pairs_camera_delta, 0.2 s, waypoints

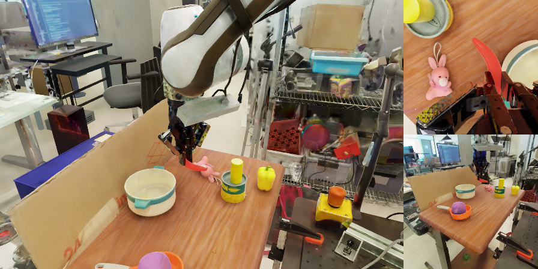R -40 60 703, 0 88 48, -80 28 -52, 15. Camera 486, 0 -89 -46

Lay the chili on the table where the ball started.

position x=-20 y=-23 z=+44 rotation rx=-1.4 ry=+36.2 rz=+19.1 grip=-15
